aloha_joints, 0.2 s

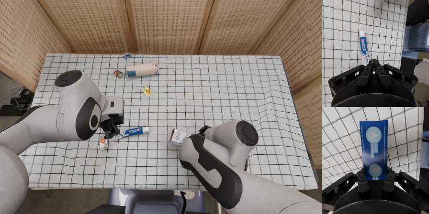R joints 1 -3 12 -158 33 158 41, 393 -153 91, 6 22 -97, -97 23 -1, 50. L joints -14 -5 9 -144 -13 130 39, 410 183 154, -17 -17 -97, -97 -15 19, 1. Camera 255 -5 857, 36 2 -93, 8 -100 1
[-0.246, -0.086, 0.164, -2.521, -0.218, 2.272, 0.687, 0.02, 0.025, -0.053, 0.203, -2.759, 0.582, 2.757, 0.714, 0.59]

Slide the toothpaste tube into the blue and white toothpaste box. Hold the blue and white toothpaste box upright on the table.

[-0.243, -0.095, 0.169, -2.536, -0.217, 2.277, 0.689, 0.49, 0.029, -0.057, 0.203, -2.761, 0.598, 2.754, 0.701, 0.12]
